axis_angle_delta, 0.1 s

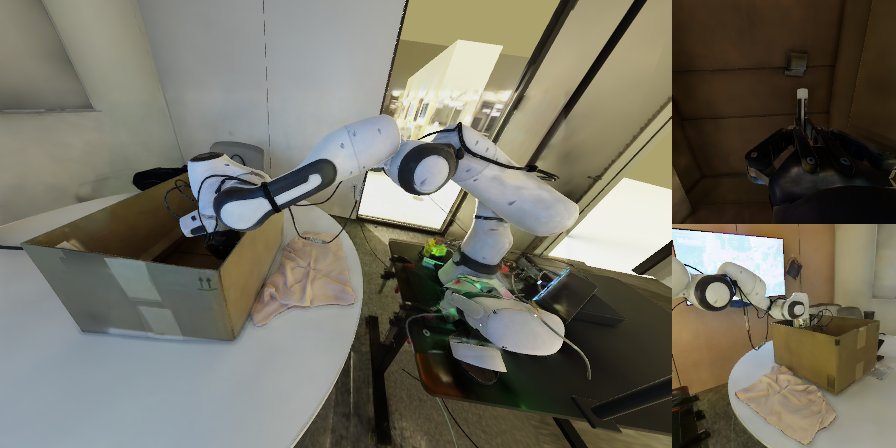R 774 136 80, 0 -3 -100, -100 -6 1, 16. Camera 454 536 553, 4 -85 -53, -98 -13 14

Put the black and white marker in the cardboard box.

position: 0.5 0.5 -1.7; rotation: 0.90 -0.05 0.44 2.3; gripper: 0.0
